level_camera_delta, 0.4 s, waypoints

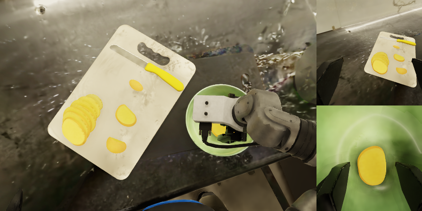R 132 796 165, -24 97 1, 10 1 99, 54. L -253 607 27, 27 30 92, 96 -5 -26, 82. Camera 842, 0 97 25, 100 0 0

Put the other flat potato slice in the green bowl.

R432430520520496541501 L500500500
